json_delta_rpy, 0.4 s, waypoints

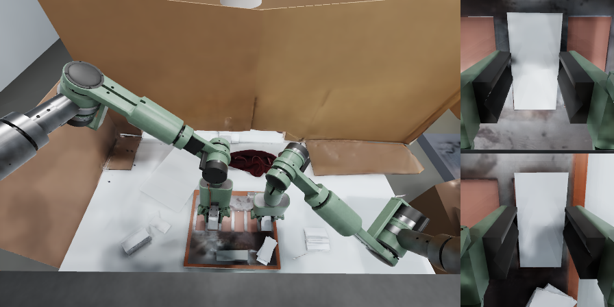R 408 -129 37, 14 -7 -99, -4 -100 6, 34. L 404 57 37, -15 9 -98, 3 100 8, 34. Base. Head 0 52. Camera 106 -1 783, 62 0 -78, 1 -100 0

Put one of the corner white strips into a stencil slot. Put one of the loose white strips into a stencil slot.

{"right": {"position": {"x": -2.3, "y": 4.3, "z": -2.4}, "rotation": {"roll": -0.2, "pitch": 0.1, "yaw": -0.1}, "grip": 0.43}, "left": {"position": {"x": 1.1, "y": -2.9, "z": -3.8}, "rotation": {"roll": 0.0, "pitch": -0.2, "yaw": 0.3}, "grip": 0.43}, "head": {"pan": 0.0, "tilt": -0.1}}
